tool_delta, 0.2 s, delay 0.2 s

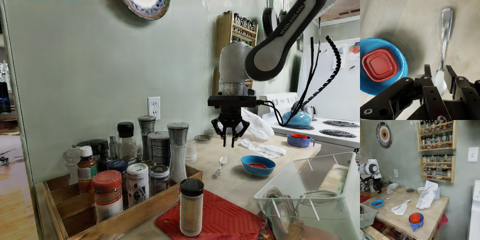R 183 206 614, 1 100 -3, -91 2 41, 25. Camera 307, 0 19 98, 100 -1 0

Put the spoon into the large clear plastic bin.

R494519526499498503499
